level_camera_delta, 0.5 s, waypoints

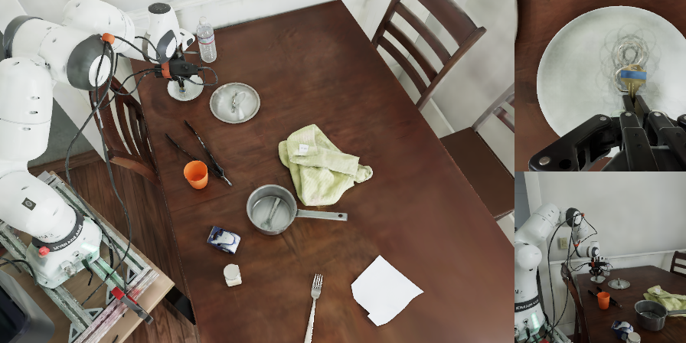R -298 1091 938, 0 100 0, -99 0 -11, 8. Camera 1123, 0 89 45, 100 0 0

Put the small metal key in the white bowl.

R501503503500500500492
